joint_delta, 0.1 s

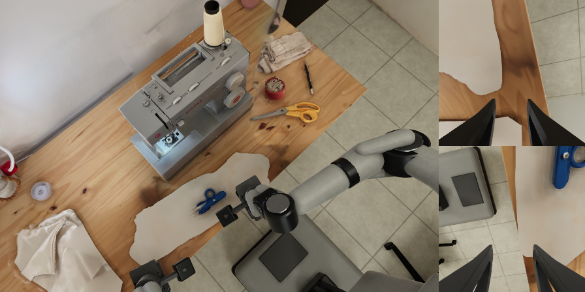R joints -50 14 -70 -106 -1 89 -51, 375 38 111, 0 1 -100, 98 -17 0, 40. L joints -52 77 -68 -99 -13 -3 -50, 401 363 115, 13 -4 -99, -95 27 -14, 31. Camera 374 163 962, 21 -19 -96, -66 -75 0

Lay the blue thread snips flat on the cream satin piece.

R476518499487596502579501 L500500500500500500500501
